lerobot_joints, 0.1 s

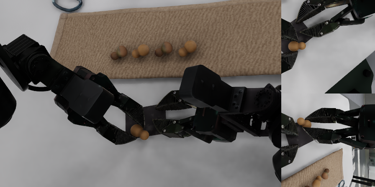R joints -19 -23 46 -81 -10 3 43, 396 89 10, 13 90 -41, 99 -14 0, 20. L joints -49 51 -74 -107 -9 19 -69, 363 129 21, -13 -29 -95, -87 50 -3, 22. Camera 149 -211 710, 35 41 -84, 14 -91 -39
{"right_j1.pos": -19.4, "right_j2.pos": -23.1, "right_j3.pos": 46.2, "right_j4.pos": -80.6, "right_j5.pos": -10.4, "right_j6.pos": 3.0, "right_j7.pos": 42.6, "right_grip.pos": 20, "left_j1.pos": -49.2, "left_j2.pos": 50.7, "left_j3.pos": -73.5, "left_j4.pos": -106.6, "left_j5.pos": -9.3, "left_j6.pos": 19.0, "left_j7.pos": -68.8, "left_grip.pos": 23}

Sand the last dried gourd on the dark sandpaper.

{"right_j1.pos": -19.2, "right_j2.pos": -23.2, "right_j3.pos": 46.5, "right_j4.pos": -80.3, "right_j5.pos": -10.1, "right_j6.pos": 3.4, "right_j7.pos": 42.6, "right_grip.pos": 20, "left_j1.pos": -49.5, "left_j2.pos": 53.5, "left_j3.pos": -73.5, "left_j4.pos": -105.3, "left_j5.pos": -10.5, "left_j6.pos": 6.9, "left_j7.pos": -66.3, "left_grip.pos": 0}
